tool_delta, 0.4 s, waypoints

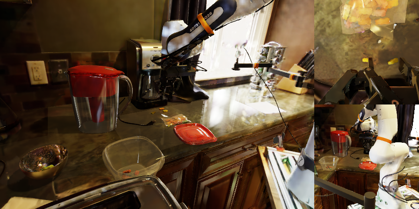R 55 299 826, -3 99 13, -92 3 -40, 47. Camera 409, 1 38 92, 100 -4 0

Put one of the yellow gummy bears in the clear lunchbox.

R465478540499499513501
